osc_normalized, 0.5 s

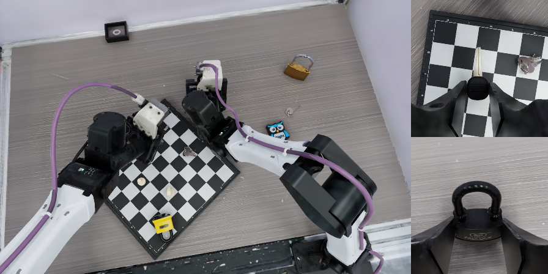R 484 -54 45, 91 -9 -40, -11 -99 -2, 54. L 351 95 91, 52 -54 -67, -72 -69 1, 26. Camera 152 0 755, 26 -4 -96, -16 -99 0

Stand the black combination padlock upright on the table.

[0.116, 0.029, -0.080, -0.060, -0.159, 0.042, 0.70, 0.000, -0.013, 0.007, -0.005, -0.007, -0.018, 1.00]
